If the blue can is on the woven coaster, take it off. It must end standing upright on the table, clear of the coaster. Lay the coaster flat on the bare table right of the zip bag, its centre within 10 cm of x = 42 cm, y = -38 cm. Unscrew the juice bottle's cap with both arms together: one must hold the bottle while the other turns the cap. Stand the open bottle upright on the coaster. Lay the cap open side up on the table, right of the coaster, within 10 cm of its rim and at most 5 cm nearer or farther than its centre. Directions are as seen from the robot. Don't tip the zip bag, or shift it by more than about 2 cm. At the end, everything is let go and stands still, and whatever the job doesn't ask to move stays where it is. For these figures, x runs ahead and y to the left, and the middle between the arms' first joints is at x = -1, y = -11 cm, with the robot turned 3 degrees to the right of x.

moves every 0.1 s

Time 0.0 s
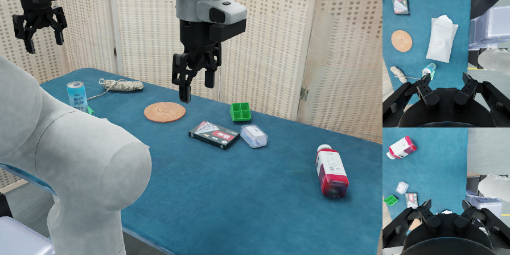C530 R501579419500600500442500418085e435493322 L397577488500600499445500417085e331494390

R499503506500500500460 L504503504500500500460
R499506513500501500460 L508506509500501500460
R497514531500502500460 L518514521500502500460
R496519544500503500460 L526519529500503500460
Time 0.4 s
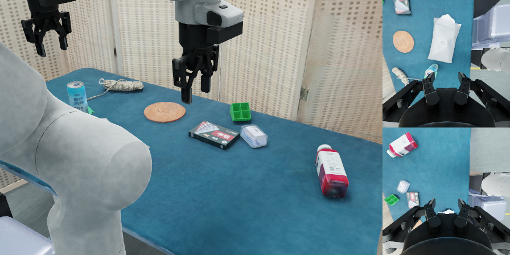C530 R500583426500600500441500419058e439491328 L402581493500600500443500418059e336491396

R494524554500503500460 L532524537500503500460
R495524555500503500460 L534525539500503500460
R495524556500504500460 L535525541500504500460
R495524557500504500465 L535525541499504500464
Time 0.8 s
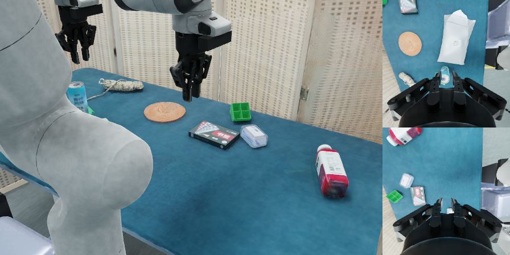C530 R498592446500600500437500422026e449486346 L414590507500600500439500420028e348486415

R495525557500503500474 L535525540500504500472
R495524556500503500484 L534524541500504500481
R496524556500504500493 L534525539500503500490
R496524556500504500500 L534525541500503501500
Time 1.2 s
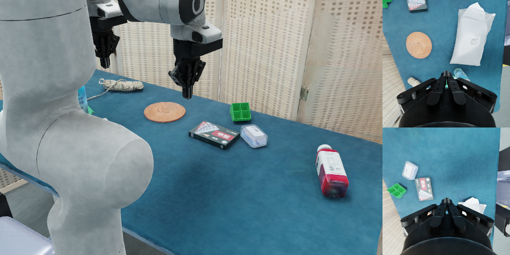C530 R495604472500600500433500426001e462488370 L430603525500600500435500424002e365489438

R496526556499503500500 L535525541500504501500
R496526556499503500500 L535525541500504500500
R496529554 L533528539500503500499
R496532552500502499499 L531532538500503500499
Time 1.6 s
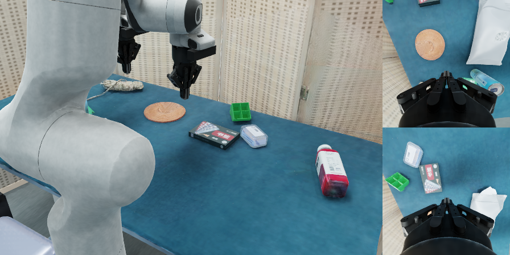C530 R493614492499600500431499428001e470496389 L442612539500600500432500427002e377497454

R496539548 L529538533
R497542546500502499499 L527542530500502500499
R499542539 L519543523
R500541535 L516543519
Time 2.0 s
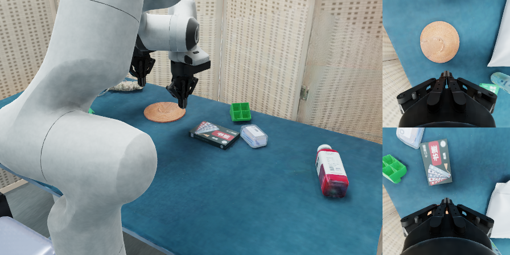C530 R491633512500600500429500430001e475513408 L453632552500600499429500429002e388513469

R499534528 L510535513
R499528523 L508529510
R500516515 L505517506
R501510510 L503511504
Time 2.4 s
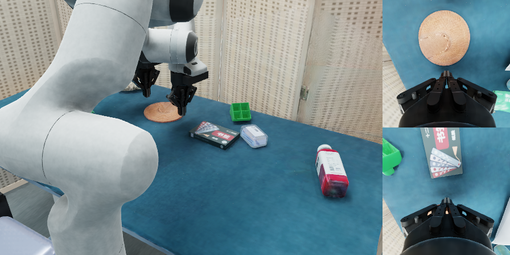C530 R490643519500600500429500430001e476523416 L456643555500600499429500429002e392521474

R501504504 L501504502
R501502501 L501501501
L501500501
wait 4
R500503501 L500504501
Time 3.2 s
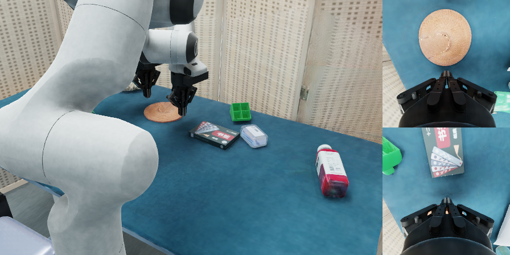C530 R491644520500600500429500430001e476524417 L456644555500600500429500429002e392522475

R500506503 L501506501
R500506503 L501506501
R500505503 L502505502
R500505503 L501505502
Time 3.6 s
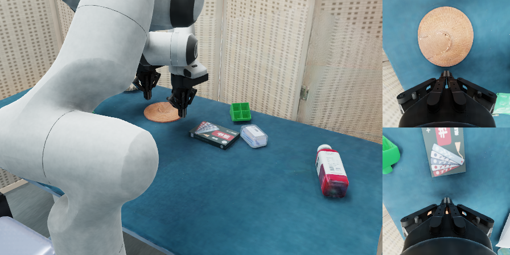C530 R490646521500600500429500430001e476526418 L456646556500600500429499429002e393523475

R499506503 L501505502
R500507503 L501506501
R500507502 L501506500
R500506502 L501506500
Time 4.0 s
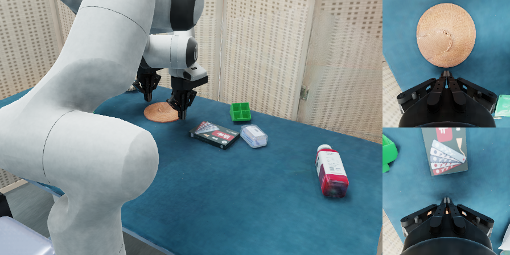C530 R490648522500600499429500430001e476527419 L456649556500600500429499429002e393525476

R500506501 L501505501
R500505501 L500504501
R501504501 L500503501
R500504501 L500504500
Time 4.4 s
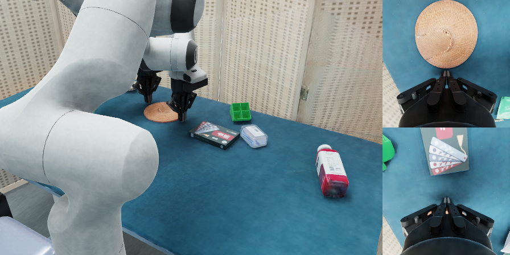C530 R490650522500600499429500430001e476528420 L457650556500600500429499429002e394526477

R500504501 L500503500
R500503501 L500503500
R500503501 L500503500
R500504501 L500503500
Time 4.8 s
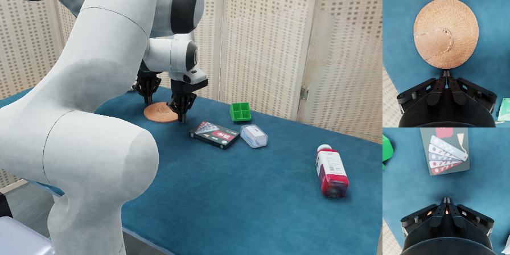C530 R490651522500600499429500430001e476529420 L456651556500600500429499429002e394527477

R500505501 L500503501
R500500500 L500500500
L500500500
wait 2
L500501500
L500502500
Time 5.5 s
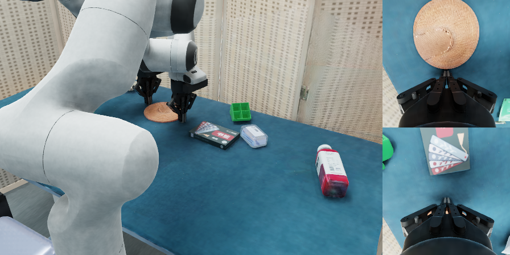C530 R490651522500600500429500430001e476529420 L457652556500600500429500429002e394527477

L500503500
L500505500
L500506500
L500500500
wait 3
R497500503 L503500497
R495499506 L506499494
R492499509 L508500492
R493500510 L508500492
R495500509 L506500494
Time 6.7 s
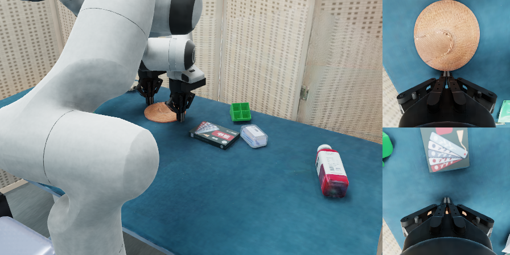C530 R489651523501600499429500430001e476530421 L458652555499600501429500429002e395527476

R495500508 L506500493
R494500507 L506499493
R494499507 L506499493
R494494507 L506494493
R494489507 L506489493
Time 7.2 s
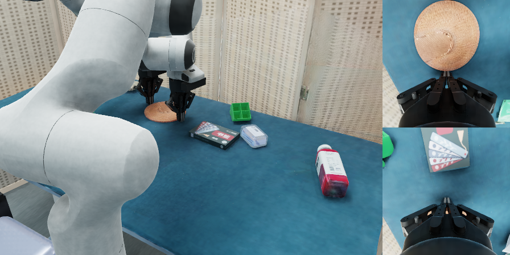C530 R489650523501600499429500430001e475529420 L458651555499600501429500429002e394526476

R495475506 L505475492
R494465505 L505466491
R495460501 L507462487
R496463497 L509465483
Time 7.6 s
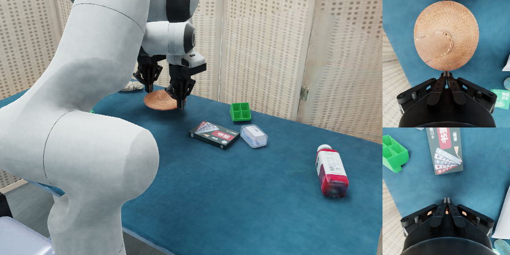C530 R490637522502600498429500430001e474522416 L459637554499600501429500429002e392519472

R498471493 L510473480
R498475493 L510477480
R496483497 L508485483
R496489500 L507491486
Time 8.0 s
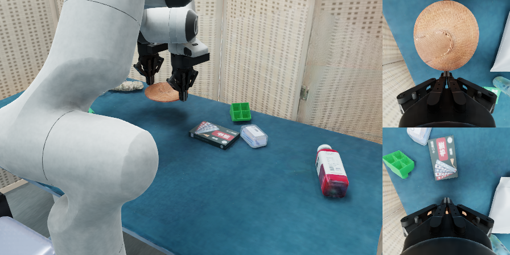C530 R492628518502600498429500430001e474516411 L460628550499600501429500429002e390514468

R494496504 L506498490
R494498505 L506500492
R493498506 L506500493
R493498506 L506500493
R493498506 L506500493
R493498506 L506499493
R493498506 L506499493
R494498506 L506499493
R496498499 L509499487499502499499
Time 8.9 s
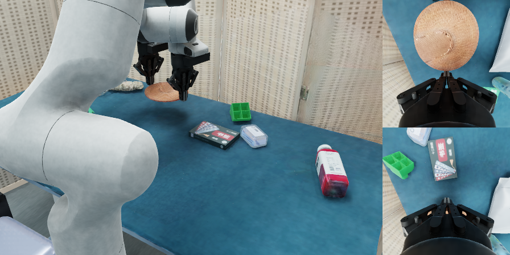C530 R492628517501600498429500430001e474514410 L461628549499600501429500429002e390513467

R499498492501501502499 L512499480
R504498476502503502499 L519499465499503499499
R508497466502503501499 L523499455499504500499
R510498457503503501499 L526500448499504500499
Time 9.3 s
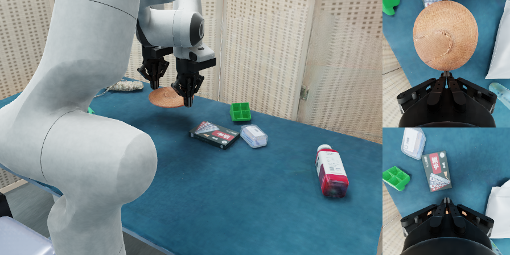C530 R497628503501600497426499433001e475508403 L467628537499600501426500433002e391510463

R509497458502504501499 L526500448499504499499
R509498459502504501499 L525500449499504499499
R509497460502504501499 L524499449499504499499
R510497459503504501499 L525499449499504500499
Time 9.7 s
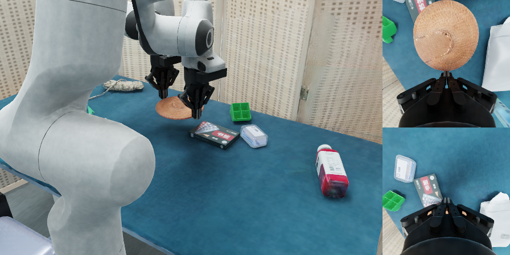C530 R503627483500600497421499438001e473498391 L476628518499600501422500438002e393507456

R510498460503504501499 L525499448499504499499
R510498460502503501499 L525500448499505499499
R511498461502503500499 L525499449499505499499
R511497461502504500499 L525499449499504500499
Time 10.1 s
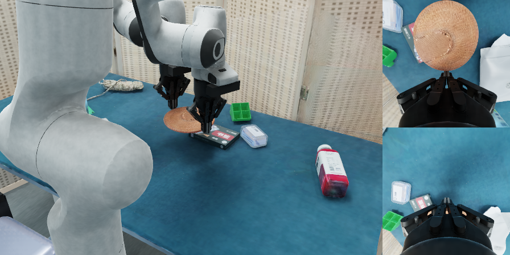C530 R510627462500600497418499443001e471492380 L485628499499600501418500443002e395505450

R511497461503504500499 L525499448499504500499
R511497460502503501499 L524499447499504500499
R512497461502503500499 L525499448499504499499
R512498463502504500499 L524501449499504499499
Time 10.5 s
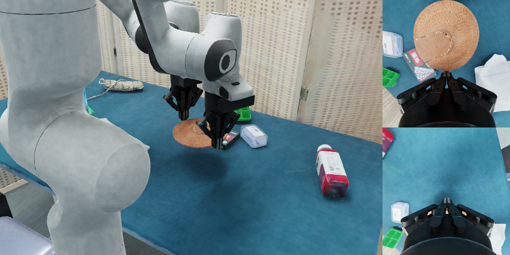C530 R516627442500600498414498449001e468489370 L493628480499600501414500448002e398505445

R512500464503504500499 L524502450499504500499
R511509468502503500499 L522512454499504500499
R510517473502502499499 L521520459499503500499
R506528485 L515530470
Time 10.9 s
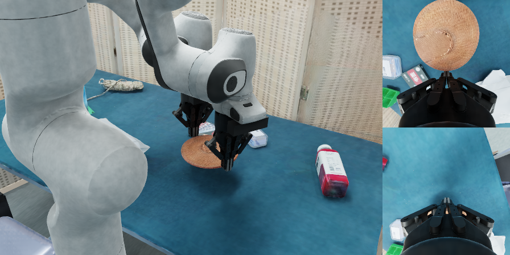C530 R521633425500600499412499453001e468488366 L500634465499600501412499453002e403508442

R504533493501501499499 L513534477499501499499
R502534503 L509533486
R502531507 L507531490
R501520510 L505521492
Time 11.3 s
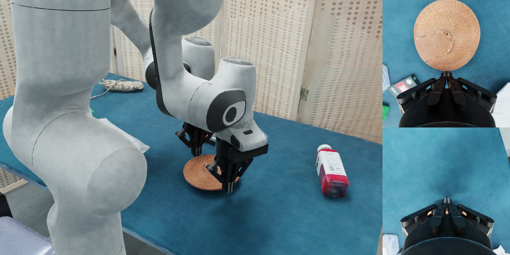C530 R522647422500600498411499454001e477492374 L502648462499600501412500453002e409515443

R501512510 L505513492
R501503510 L505503493
R500500510 L504500492
R500499509 L504499492
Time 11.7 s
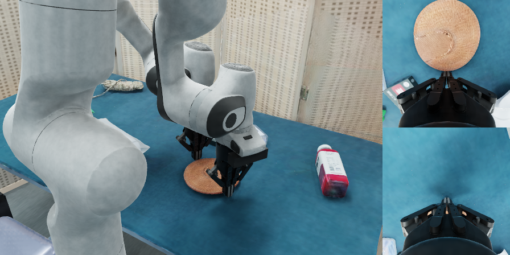C530 R522649422500600498411499454001e479493376 L502650462499600501412500453002e411516444

R500499509 L504499492
R500499509 L504499492
R500499509 L504499492
R499499509 L504499492
R499499509 L504499492
R499500509 L504500492
R499501509 L504501492
R500502509 L504502492
R500503509 L504503492
R500503509 L504503492
R500503509 L504503492
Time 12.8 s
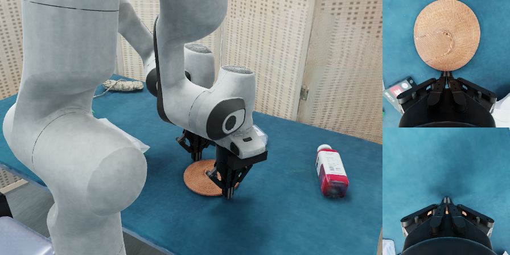C530 R522650422500600498411499454001e480494377 L502651462499600501412500453002e411517444

R500503510 L504503492
R500503510 L504503492
R500503510 L504504492
R500503510 L504505492
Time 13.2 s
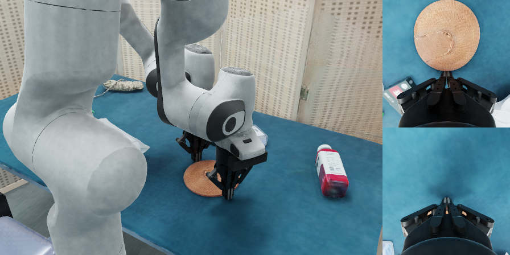C530 R522651422500600498411499454001e480494378 L502652462499600501412500453002e411517444

R500500500500500500499 L500500500500500500499
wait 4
R503496495500499500540 L497496505500500500540
R506492490500498500540 L494492511500500500540
R507471487501490500540 L492471515500500500540
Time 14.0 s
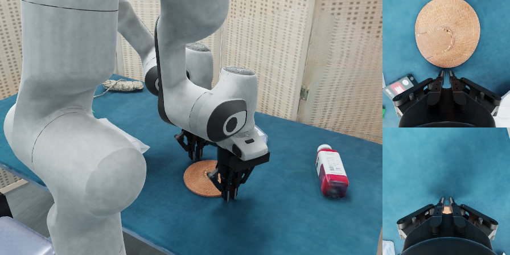C530 R523649419500600499413499451018e478492374 L501649465499600502412500453018e409515444

R506453490501481500540 L492453514499500500540
R508442494501475501540 L491439510499506501540
R512446497501472501540 L488439509499511501532
R525463504501470502540 L487451505499520500523
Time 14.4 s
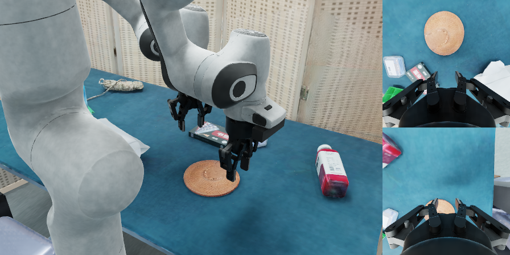C530 R528627417500600500438500421053e466487360 L498626470499600502406500465051e399504442

R533474510501467503536 L486459502499527500515
R542487518500466505528 L487470497499529501507
R546492522500465505519 L488474497499529501500
R548496523500464505510 L489477497499529500500
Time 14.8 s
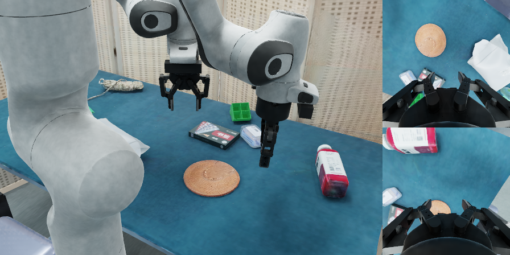C530 R542621422496600499480499402083e471488364 L494614469499600502400499503062e391498440

R547496522500464505500 L488477497499529500500
R546497521500465504500 L487477497499530501500
R546499522500465504500 L488477496499530501500
R544502522499464504500 L489477497498529500500
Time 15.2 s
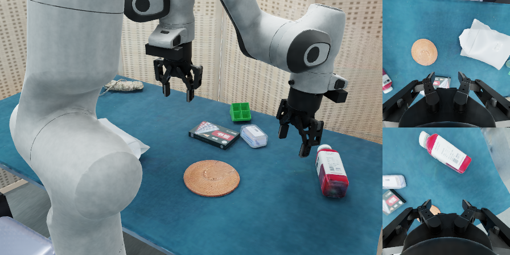C530 R563621432491599495540499408084e486496376 L489603468500600501414499551062e383494437

R545503521497464504500 L488477497498529500500
R544504521497464503500 L489479497499526501500
R544506521497465503500 L490481497500523500500
R543508519497465503500 L494488497499516500500
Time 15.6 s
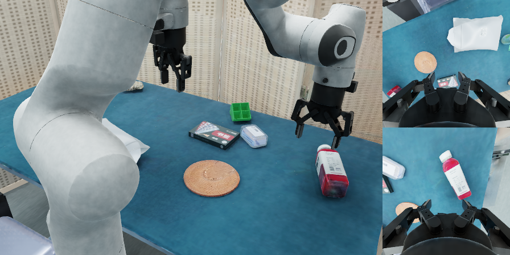C530 R581623440492599486582498442084e499507385 L485595467500600501438499579062e378491433

R542508519497466503500 L494493499499510500500
R535506517497471503500 L497498500499505501500
R529505514498476502500
R519502509499484501500
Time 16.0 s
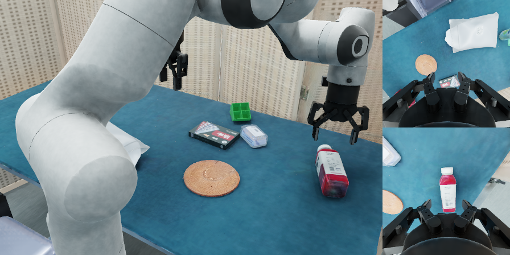C530 R594626446496598480598500479084e508519390 L484594467499600500443500582062e377490432

R513501506499491501500
R505500502499496501500
R502500502
hold
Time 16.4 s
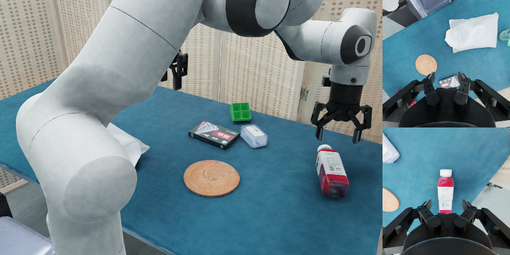C530 R596627447496598479599500485084e510521391 L484594467499600500443500582062e377490432

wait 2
R500505499
R499510498
R497522495
R496530493500501500500
R497533493
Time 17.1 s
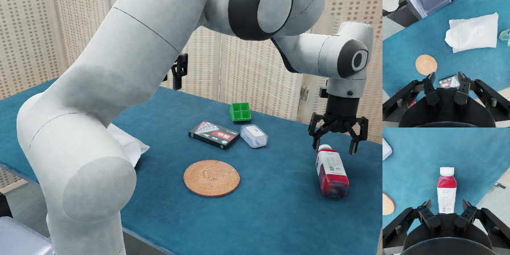C530 R595634445496598479599501484084e511523391 L484594467499600500443500582062e377490432

R499530494
R500525495
R500524495
R500517496
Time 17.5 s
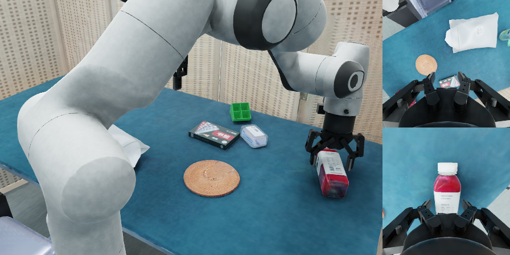C530 R594647442496598479599501484084e513526392 L484594467499600500443500582062e377490432

R500511498
R501503499
hold
hold
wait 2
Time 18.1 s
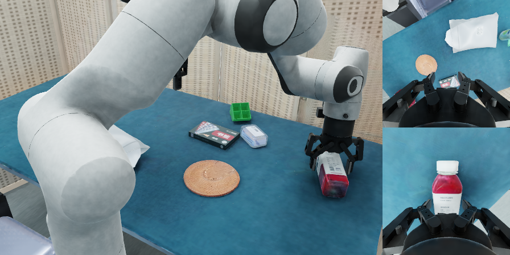C530 R594648442496598480599501484084e514527392 L484594467499600500443500582062e377490432

R500500500500500499460
R500500501500500499460
R499499500500500500460
R499499500500501500460
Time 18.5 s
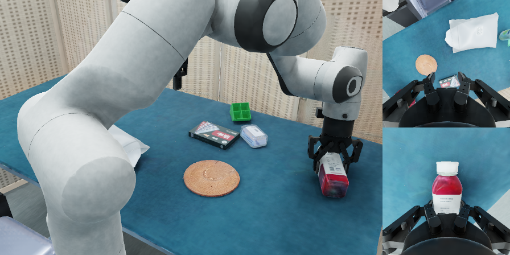C530 R594648442497598479599500484058e514527392 L484594467499600500443500582062e377490432

R500498499500501500460
R500499500500500500460
R500498500500500500460
R500498500500500500460
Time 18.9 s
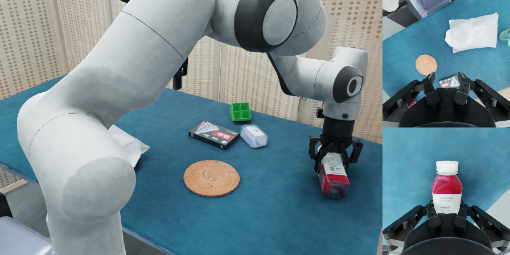C530 R595648442497598479599500483055e513527392 L484594467499600500443500582062e377490432

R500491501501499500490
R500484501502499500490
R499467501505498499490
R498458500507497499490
